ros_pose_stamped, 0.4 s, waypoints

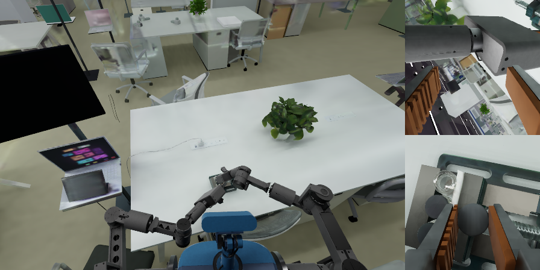R 535 -59 87, 37 29 -89, 45 -89 -10, 18. L 385 -27 272, 72 -60 -35, 6 55 -83, 43. Camera -41 78 1137, 67 -2 -75, -3 -100 0
right_pose: {position: {x: 0.5349, y: -0.0591, z: 0.0872}, orientation: {x: -0.946, y: -0.216, z: -0.217, w: 0.102}}
right_gripper: {position: 0.0181}
left_pose: {position: {x: 0.3852, y: -0.0269, z: 0.2718}, orientation: {x: -0.162, y: 0.805, z: -0.444, w: 0.359}}
left_gripper: {position: 0.0425}

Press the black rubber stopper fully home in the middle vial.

right_pose: {position: {x: 0.5482, y: -0.0245, z: 0.0982}, orientation: {x: -0.919, y: -0.256, z: -0.287, w: 0.083}}
right_gripper: {position: 0.0126}
left_pose: {position: {x: 0.3852, y: -0.0270, z: 0.2718}, orientation: {x: -0.162, y: 0.805, z: -0.444, w: 0.359}}
left_gripper: {position: 0.0420}
